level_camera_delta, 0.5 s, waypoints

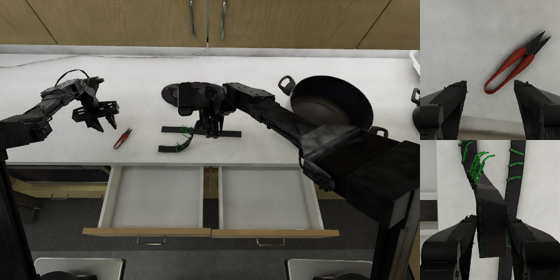R -19 582 366, -37 91 17, -2 -19 98, 27. L -380 696 414, 7 100 -6, 97 -6 23, 43. Camera 766, 1 89 46, 100 -1 0

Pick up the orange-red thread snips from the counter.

R641628503483504488488 L530508498506568504501
